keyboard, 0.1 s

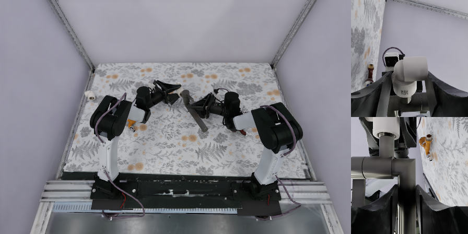R 60 732 465, -90 16 41, 8 98 -20, 26. L -4 723 562, 79 2 61, -12 -97 19, 49. Camera 853, -2 87 49, 100 2 0

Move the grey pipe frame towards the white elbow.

R> x26 L> a2 f1 w2 q1 z36
